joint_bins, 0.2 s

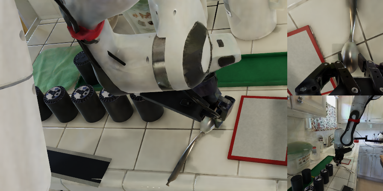R joints -1 35 2 -129 -1 165 27, 521 8 17, 0 0 -100, 42 91 0, 36. Camera 0 -202 708, 60 39 -70, 24 -92 -31

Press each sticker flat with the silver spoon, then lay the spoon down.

127 116 129 123 128 120 128 1
